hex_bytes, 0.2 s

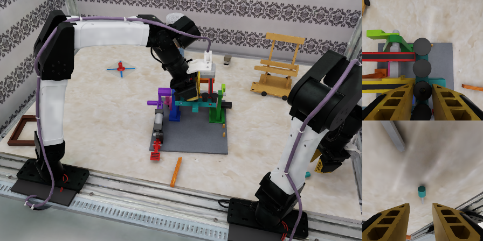R 372 702 534, -25 97 -7, 26 0 -97, 29. L 39 599 723, 49 87 -5, -9 -1 -100, 23. Camera 755, 0 70 71, 100 1 0

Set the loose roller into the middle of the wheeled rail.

800800800800800800B157F7800803800800800FFF
